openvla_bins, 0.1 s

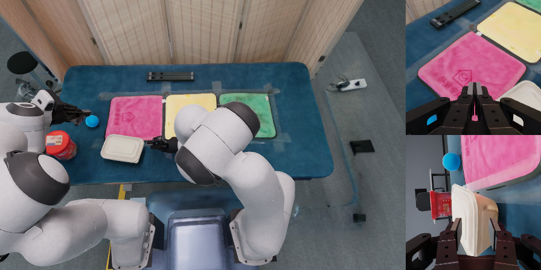R -236 46 1116, -93 1 38, 34 49 81, 32. L -480 -90 980, 50 -12 86, 71 63 -32, 1. Camera 1081, 1 -46 -89

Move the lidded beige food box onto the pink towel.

123 128 130 128 128 128 97 128 128 128 128 128 128 0
